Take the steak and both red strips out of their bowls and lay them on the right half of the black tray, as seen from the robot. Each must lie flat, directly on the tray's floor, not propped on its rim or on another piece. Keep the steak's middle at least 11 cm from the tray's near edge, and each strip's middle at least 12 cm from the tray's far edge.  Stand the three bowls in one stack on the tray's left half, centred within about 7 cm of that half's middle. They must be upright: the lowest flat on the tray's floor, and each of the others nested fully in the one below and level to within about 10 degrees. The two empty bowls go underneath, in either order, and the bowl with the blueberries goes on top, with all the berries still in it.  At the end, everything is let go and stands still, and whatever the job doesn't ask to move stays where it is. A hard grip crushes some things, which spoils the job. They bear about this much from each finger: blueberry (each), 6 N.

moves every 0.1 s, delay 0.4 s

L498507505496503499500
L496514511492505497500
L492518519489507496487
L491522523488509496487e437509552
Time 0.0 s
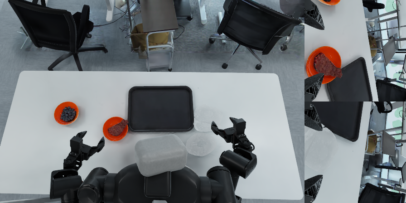C569 R595793340484560578598498521093e578781222 L426791319526560576595500468093e425754192

L489524527487510496466e436499559
L488529525484511495472
L491528524484511494464
L493528522484510495476
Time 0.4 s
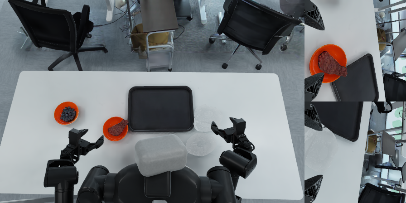C569 R595793340484560578598498521093e578781222 L424800326537570561590488459080e408757208

L501527518488507497481
L507526515493504498490
L507515507497502498495
L502505502
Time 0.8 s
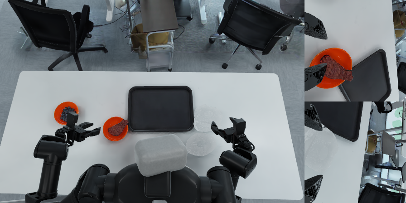C569 R595793340484560578598498521093e578781222 L422810334550577540583472451044e392755228

hold
hold
hold
hold
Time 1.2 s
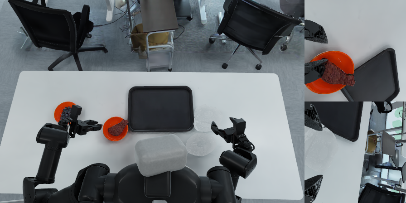C569 R595793340484560578598498521093e578781222 L423817338552578534580468450036e388754239

L506509504
L513519507
L517525508499500500493
L518525509499500500493
L513518508500500500493
L509513505
L504507503500500500472
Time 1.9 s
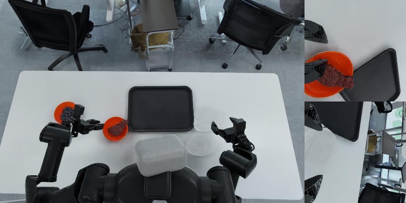C569 R595793340484560578598498521093e578781222 L427823340552578534580468450034e389756241

L502503501500500500473
L500500501500500500482
hold
hold
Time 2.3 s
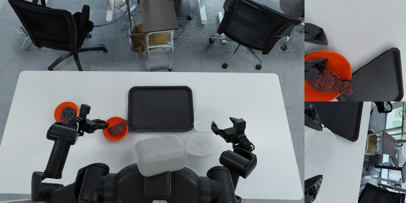C569 R595793340484560578598498521093e578781222 L431828342552578533580468449012e391759244

hold
L499483499
L499466499
L500454504
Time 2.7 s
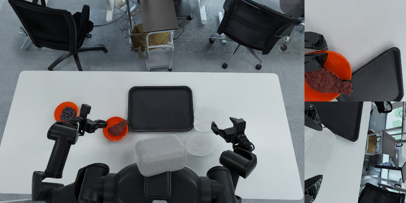C569 R595793340484560578598498521093e578781222 L431828343552578534580468449004e391759244

L499453505
L500471504
L499488504
L501498500e497496500
L501498500
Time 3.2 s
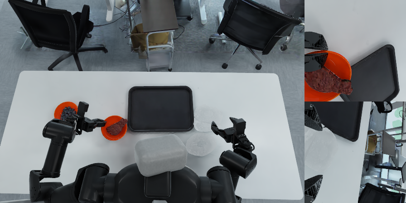C569 R595793340484560578598498521093e578781222 L431814341553579532580467450004e390757245

hold
hold
hold
L511499509500502500497
